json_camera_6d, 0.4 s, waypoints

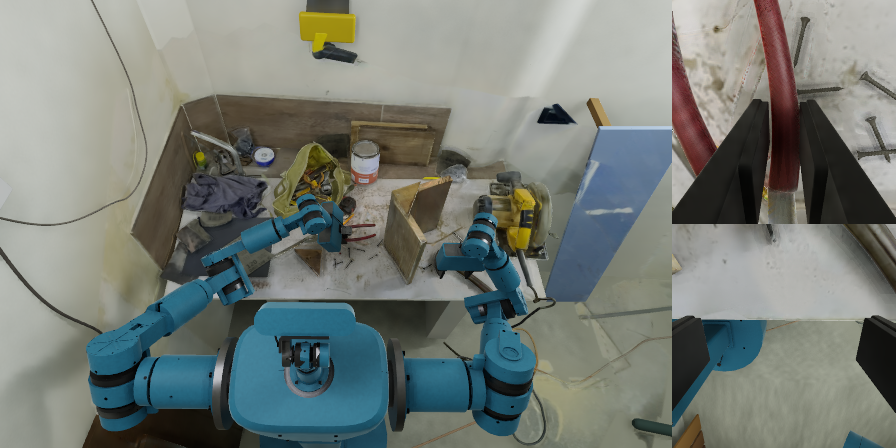R 366 155 1274, -2 54 84, 100 1 1, 72. L 25 52 1410, 36 38 85, -7 92 -38, 14. Camera 1294, 0 -53 -85
{"right": {"position": [0.366, 0.155, 1.274], "rotation": [0.004, -0.843, 0.538, 1.000, 0.014, 0.015], "gripper": 0.072}, "left": {"position": [0.025, 0.052, 1.410], "rotation": [0.928, -0.074, -0.364, -0.075, 0.923, -0.378], "gripper": 0.014}}

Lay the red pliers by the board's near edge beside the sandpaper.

{"right": {"position": [0.366, 0.155, 1.274], "rotation": [0.005, -0.844, 0.536, 1.000, 0.014, 0.014], "gripper": 0.072}, "left": {"position": [0.014, 0.038, 1.371], "rotation": [0.926, -0.046, -0.375, -0.079, 0.947, -0.312], "gripper": 0.000}}
